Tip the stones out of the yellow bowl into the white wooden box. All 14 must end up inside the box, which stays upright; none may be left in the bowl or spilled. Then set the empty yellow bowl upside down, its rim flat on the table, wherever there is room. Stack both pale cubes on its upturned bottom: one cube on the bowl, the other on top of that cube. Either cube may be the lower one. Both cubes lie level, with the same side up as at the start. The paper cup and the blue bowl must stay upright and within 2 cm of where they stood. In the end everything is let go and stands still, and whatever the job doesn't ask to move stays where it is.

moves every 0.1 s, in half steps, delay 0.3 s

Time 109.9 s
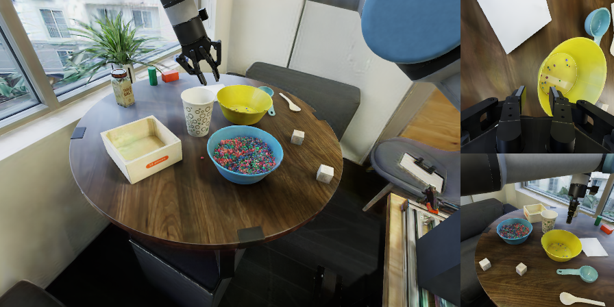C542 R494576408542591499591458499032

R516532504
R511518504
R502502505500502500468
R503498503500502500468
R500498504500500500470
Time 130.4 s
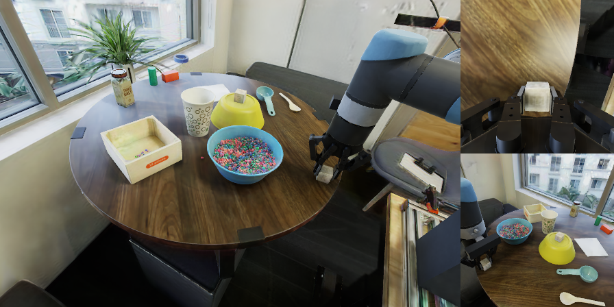C542 R567596343500600500593500464028

R488446515
R476406527
R471386536
R450388560502498501490
R436402576
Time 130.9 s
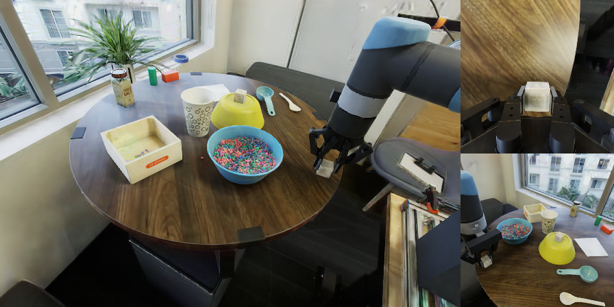C542 R565588345500600499593500464028

R419434595500496500490
R412454603
R407478610500496500490
R407486610
R409492610500496500490
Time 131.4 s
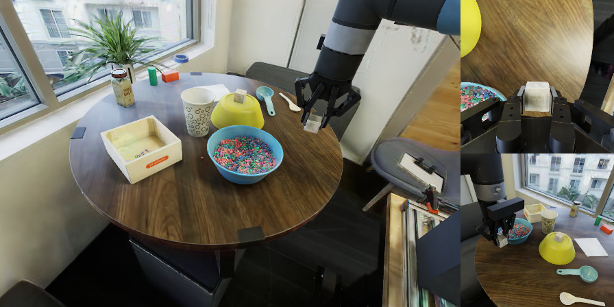C542 R548568365500600500594500466028

R409492610
R407492610500496500490
R407492610
R419498597
R430504584500498500490
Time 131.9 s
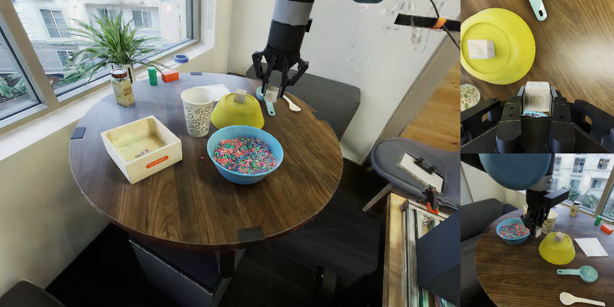C542 R529566387500600500595500468028

R459522550
R478536528
R497540507
R498536506
R501522503
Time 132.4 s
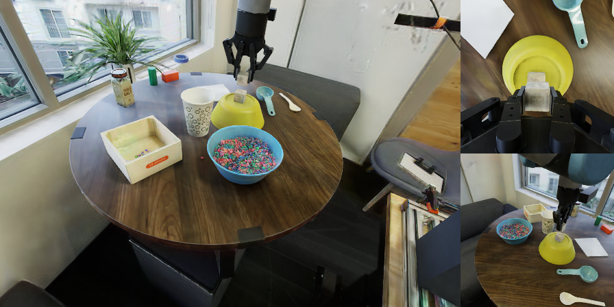C542 R515568403500600500595500470028

R501512503
hold
hold
hold
hold
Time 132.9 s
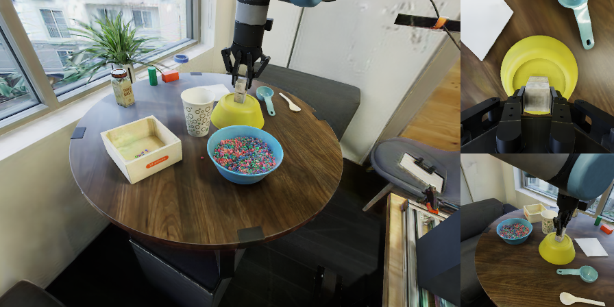C542 R515573404500600500595500470028

hold
R500500500500500500527
R500498500500500500527
R500476500500500500533
R500452500500500500525
R507416494500500500523
R514396491500500500511
R533398476502500501519
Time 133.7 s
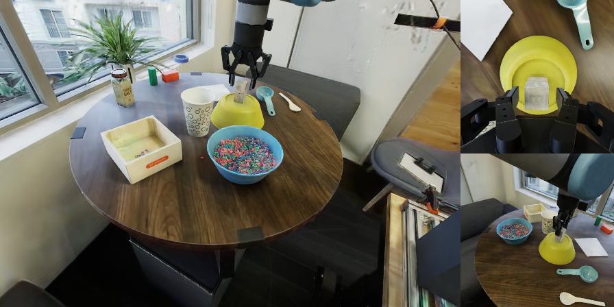C542 R515570404500600500595500470061

R547412467502500501509
R547434467502500501512
R538448474
R520472487
R509484493
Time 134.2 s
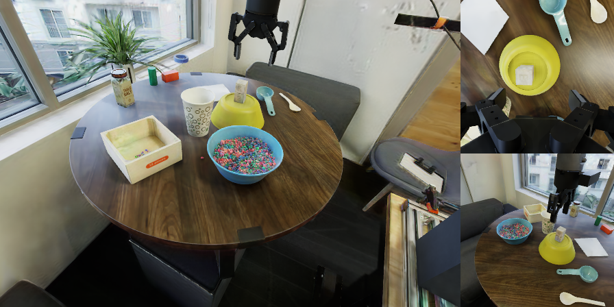C542 R523551398500600500595500470081

R503492499
R503494499
R500492500
R500492500
R500494500
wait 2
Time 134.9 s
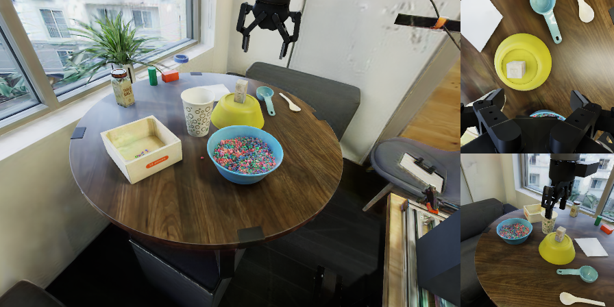C542 R525548397500600500595500470084

hold
hold
hold
hold
hold
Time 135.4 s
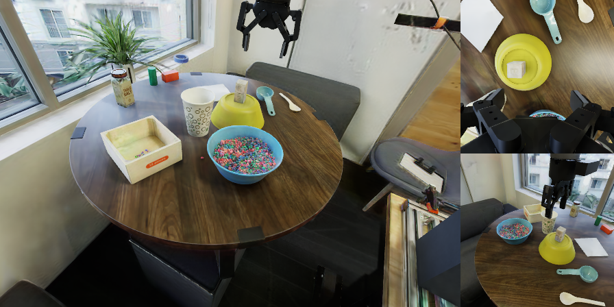C542 R525548397500600500595500470084

hold
hold
hold
hold
hold
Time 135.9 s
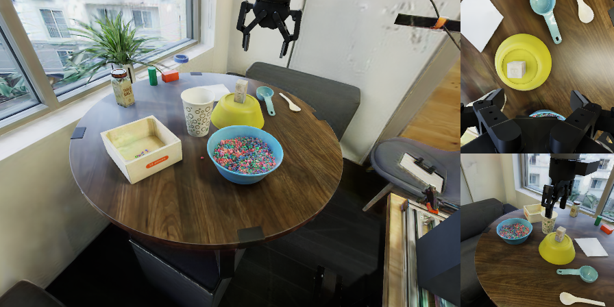C542 R525548397500600500595500470084

hold
hold
hold
hold
hold
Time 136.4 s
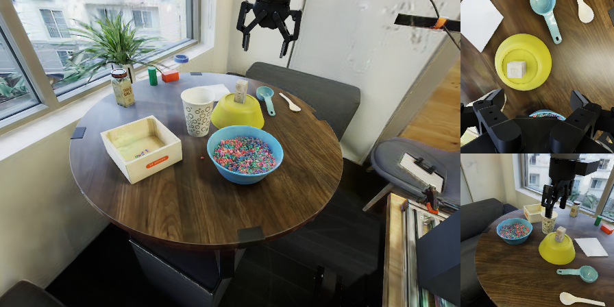C542 R525548397500600500595500470084

done
